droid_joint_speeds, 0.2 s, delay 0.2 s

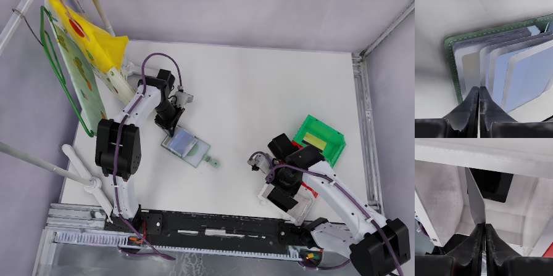R joints 32 81 56 -72 -9 -28, 132 -207 86, -20 7 -98, 84 -49 -21, 2. L joints -10 123 92 -66 17 20, 331 205 28, -17 -28 -95, -45 -83 33, 0. Camera 44 49 966, 28 2 -96, 7 -100 0

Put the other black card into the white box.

[-0.01, 0.02, -0.10, 0.12, -0.01, -0.01, 1.00, 0.00, 0.00, 0.01, 0.00, 0.00, 0.00, 1.00]
